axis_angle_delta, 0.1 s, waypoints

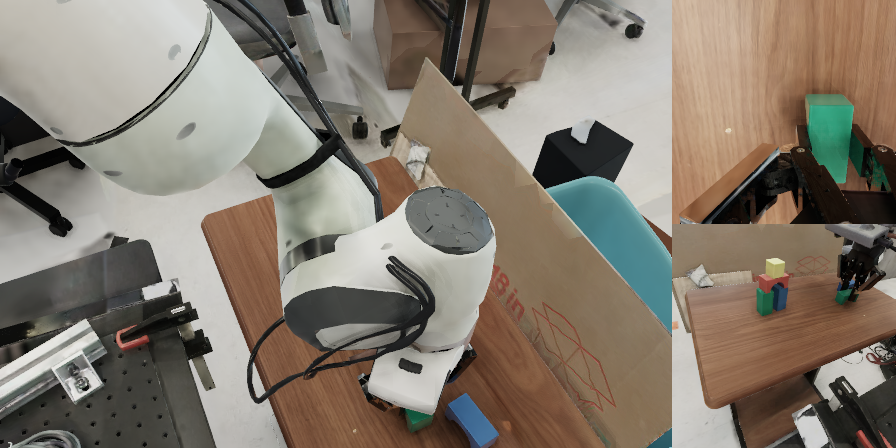R 572 -77 25, 1 1 -100, 100 2 1, 29. Camera 373 -326 727, 24 59 -77, 93 -38 0

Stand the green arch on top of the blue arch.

position: 0.0 0.0 -0.2; rotation: -0.52 0.85 -0.09 0.4; gripper: 0.0
